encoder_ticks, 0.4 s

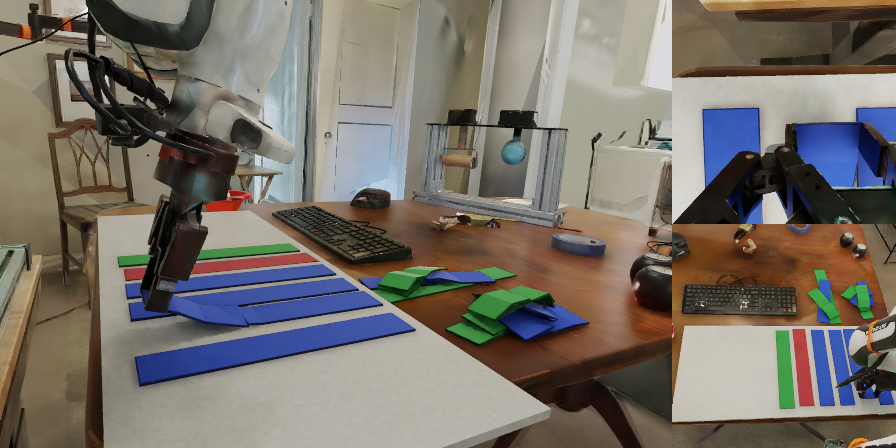R joints 6 -1 -38 -160 -16 142 -18, 244 -174 65, -32 2 -95, 0 100 2, 49. Camera 199 -654 249, 46 86 -22, 89 -46 5
2115,2033,1618,227,1863,3668,1847,49

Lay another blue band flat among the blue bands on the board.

2106,2085,1612,215,1874,3738,1828,36
